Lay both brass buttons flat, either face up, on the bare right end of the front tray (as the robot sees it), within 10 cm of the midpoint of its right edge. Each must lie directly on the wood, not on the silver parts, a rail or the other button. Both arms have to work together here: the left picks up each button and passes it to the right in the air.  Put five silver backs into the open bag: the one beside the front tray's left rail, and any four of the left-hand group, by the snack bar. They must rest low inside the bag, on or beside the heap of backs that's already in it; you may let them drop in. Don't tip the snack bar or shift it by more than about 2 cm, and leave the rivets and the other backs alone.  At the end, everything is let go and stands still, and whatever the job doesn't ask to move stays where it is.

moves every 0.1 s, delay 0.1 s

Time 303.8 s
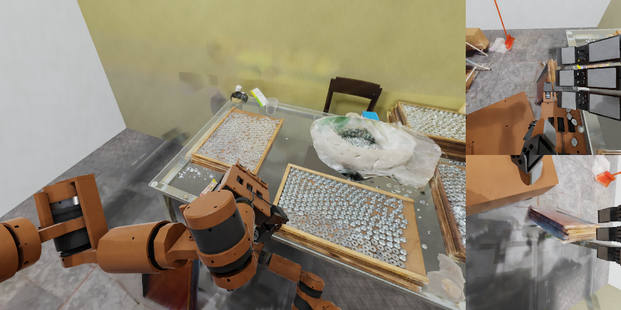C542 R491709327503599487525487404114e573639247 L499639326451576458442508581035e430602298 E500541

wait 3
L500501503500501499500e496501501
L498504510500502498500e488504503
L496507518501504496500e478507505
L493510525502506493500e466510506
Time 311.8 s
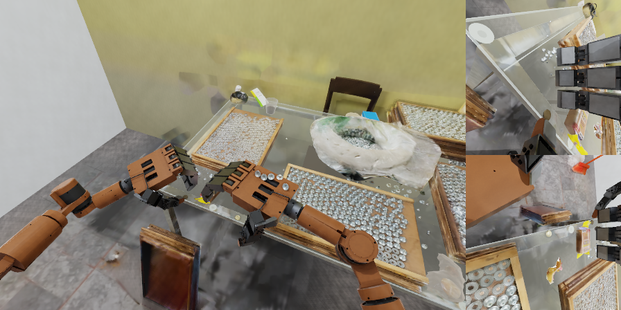C542 R504645334498599485505485401114e585643239 L455660374514598513529483594036e369622280 E500541

R508496511500504500500
R508496511500504500500
R508496510500503500500
R508496511500503500500
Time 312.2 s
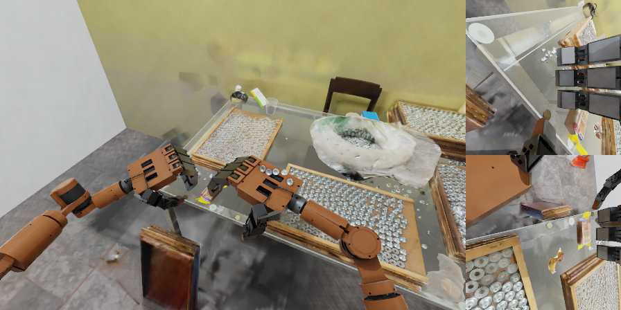C542 R507644339498599485500485401114e585643240 L455660374514598513529483594036e369622280 E500541

R508496511500503500500
R508496511500503500500e505500506
R508496511500503500500e505500506
R509496511501503499500
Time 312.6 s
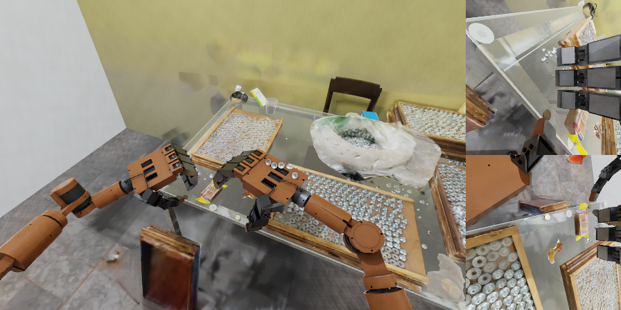C542 R510641343497599485495485401114e585643243 L455660374514598513529483594036e369622280 E500541

R508496510500503500500
R508496511500504500500
R508496511500504500500
R509497511500503500500
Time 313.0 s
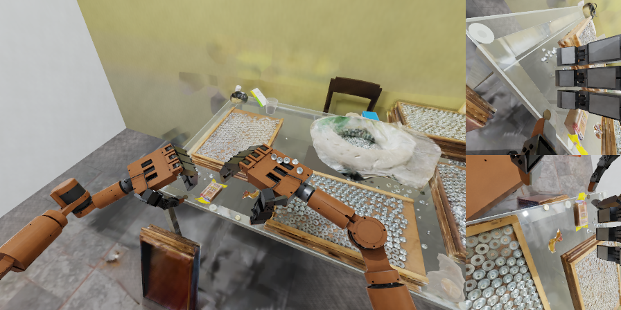C542 R514641348497599485490485402114e585643245 L455660374514598513529483594036e369622280 E500541

R508496511500503500500
R508496511500503500500
R508496511500503500500
R508496511500503500500
